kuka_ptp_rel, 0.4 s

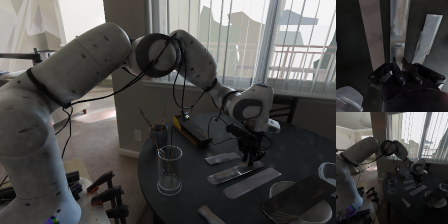R joints 0 58 -12 -75 14 132 -6, 733 -120 31, 1 -1 -100, 17 99 0, 30. Camera 52 -504 562, 51 76 -39, 83 -56 1

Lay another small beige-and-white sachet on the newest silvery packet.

PTP_REL {A1 -0.29, A2 -0.06, A3 0.43, A4 0.00, A5 -0.50, A6 0.05, A7 0.25}
GRIP(16.0)
